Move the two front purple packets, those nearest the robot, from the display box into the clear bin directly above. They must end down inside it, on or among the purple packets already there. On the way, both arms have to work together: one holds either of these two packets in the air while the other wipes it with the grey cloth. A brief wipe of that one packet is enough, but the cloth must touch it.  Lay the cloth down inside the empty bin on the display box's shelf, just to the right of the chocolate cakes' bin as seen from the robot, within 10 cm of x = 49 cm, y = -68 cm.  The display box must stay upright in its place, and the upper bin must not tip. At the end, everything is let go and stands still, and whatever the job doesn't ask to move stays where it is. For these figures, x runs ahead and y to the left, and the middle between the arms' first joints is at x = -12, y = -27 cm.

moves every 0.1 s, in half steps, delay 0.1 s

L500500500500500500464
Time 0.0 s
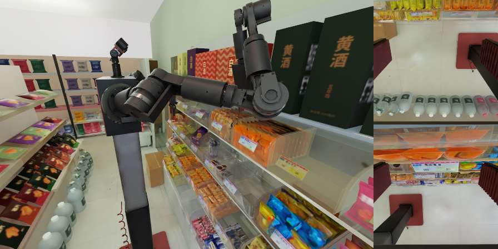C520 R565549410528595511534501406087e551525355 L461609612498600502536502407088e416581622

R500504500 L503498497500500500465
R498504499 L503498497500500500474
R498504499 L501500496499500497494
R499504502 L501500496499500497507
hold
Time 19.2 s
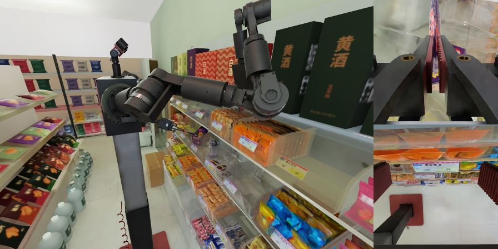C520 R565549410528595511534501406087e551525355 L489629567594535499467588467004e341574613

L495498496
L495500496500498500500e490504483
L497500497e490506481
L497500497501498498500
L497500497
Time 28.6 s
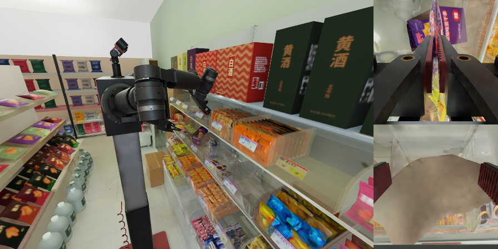C520 R543591539555581522537500407087e515526442 L481625561577546544460589478004e403596599

R504510501
R504510501499500502500
R502506501
R502504501
R504506501
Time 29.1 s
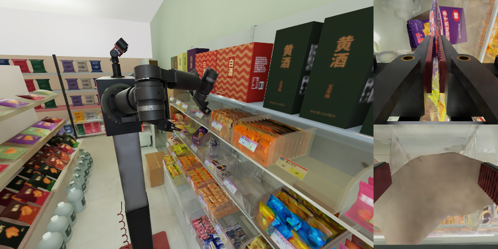C520 R544593539554582522536501407087e515527442 L481625561577546544460589478004e403596599

R504506501
R503506499
R502506501
R504506501
R504504501
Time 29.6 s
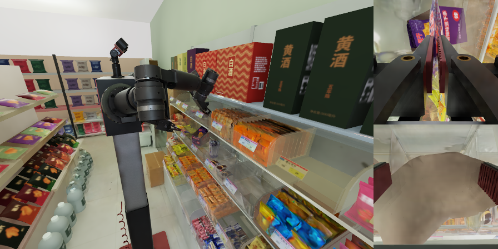C520 R545594539553582522536501407087e515527442 L481625561577546544460589478004e403596599

R502504501
R502504501
R502504501
R502504501
R504506500
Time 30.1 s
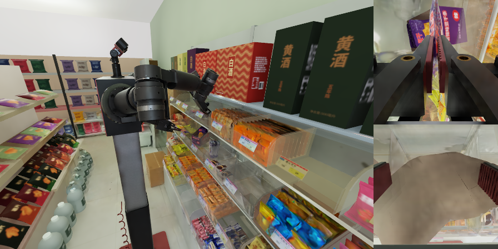C520 R545595539553582522536501407087e515528442 L481625561577546544460589478004e403596599

R504506501
R502504501
R503504499
R502504501500500500492
R500502500500500500492
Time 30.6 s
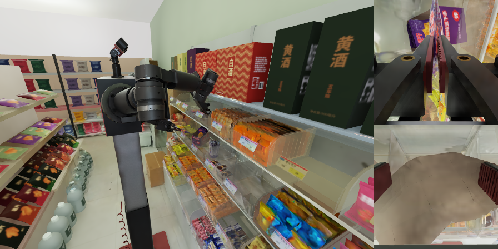C520 R546595540554581522537501407084e515528442 L481625561577546544460589478004e403596599

R500500500500500500483
R498502499499500502483
R498502499499500502483
R498502499500502500483
R498502499500502500483
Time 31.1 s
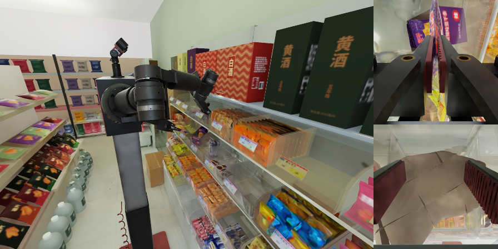C520 R547595540554581522537500407055e515527442 L481625561577546544460589478004e403596599

R498502499500500500483
R498504499499500502483
R499506497499500502483
R497506497499502502483
R493512495499500502492
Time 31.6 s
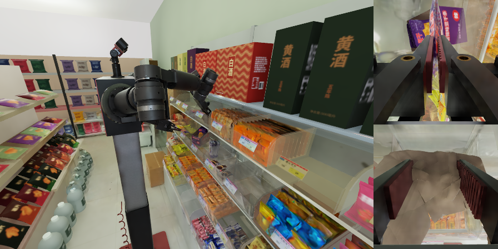C520 R547594540554581522537501407046e515527442 L481625561577546544460589478004e403596599

R495506496499500502492
R497506497499500502492
R497506497
R497506497
R497506497e500492500
R497506497
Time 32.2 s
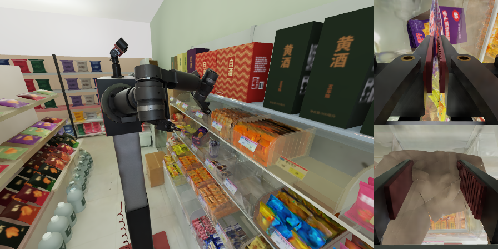C520 R547594540554581523537501407046e515527442 L481625561577546544460589478004e403596599

R497504497
R497506497
R497506497
R486472492504502491506
R477438488506502479500
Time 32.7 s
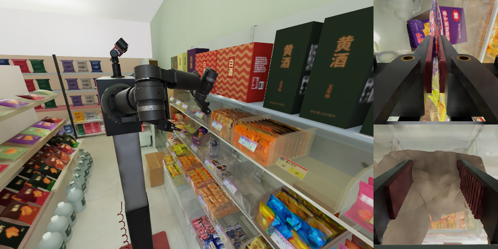C520 R546593539556580522535501406046e515526442 L481625561577546544460589478004e403596599

R472432489509498471500
R473440491512498470500
R474450490511498468500
R474452490511498468500
R474446494509498473500
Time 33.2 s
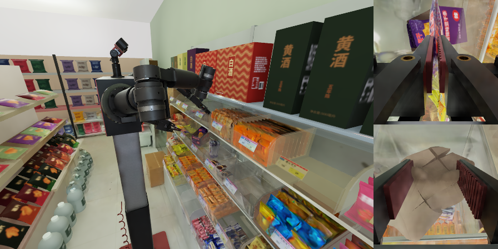C520 R539578536575560529535501406046e514523443 L481625561577546544460589478004e403596599

R481442494507498477500
R483440495508500480500
R484440496508500480500
R482440497509498478500
R483440495507498477500
